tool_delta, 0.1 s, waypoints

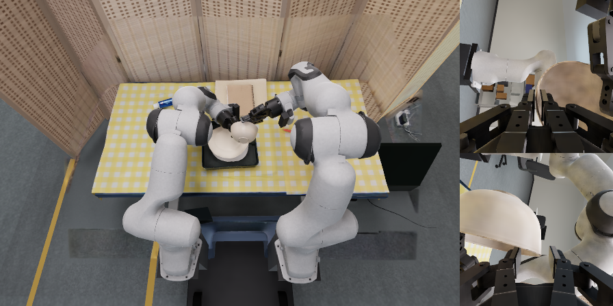R 41 918 630, -91 9 -41, -2 -98 -19, 34. L 34 1027 622, 58 -16 -80, 2 -98 21, 7. Camera 1233, -2 89 46, 100 2 0

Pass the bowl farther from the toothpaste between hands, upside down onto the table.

R500500500500500500466 L500500500500500500493
